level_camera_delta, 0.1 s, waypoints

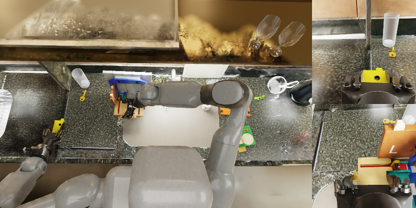R -163 1114 355, -50 87 2, 5 0 100, 79. L -519 1144 290, 4 48 88, 100 -1 -4, 55. Camera 1217, 1 94 33, 100 -1 0

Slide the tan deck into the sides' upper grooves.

R500499514501500499487 L499501499499500501488
